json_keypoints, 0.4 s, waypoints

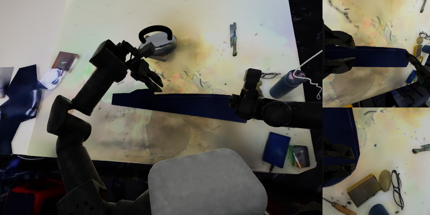R 436 -176 13, 39 -4 -92, -22 -97 -5, 9. L 474 173 87, -31 -54 -78, -94 4 34, 26. Camera 156 2 854, 27 20 -94, 6 -98 -19
{"right": {"points": [389.8, -171.7, 123.5, 439.4, -161.7, 13.7, 433.0, -190.3, 12.1]}, "left": {"points": [510.6, 237.9, 181.4, 452.4, 174.0, 95.0, 495.6, 172.2, 79.5]}}

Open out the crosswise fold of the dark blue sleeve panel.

{"right": {"points": [389.0, -172.3, 121.9, 437.9, -162.6, 11.7, 431.4, -191.5, 10.3]}, "left": {"points": [496.7, 217.8, 169.1, 450.6, 152.7, 75.8, 501.7, 152.0, 65.6]}}
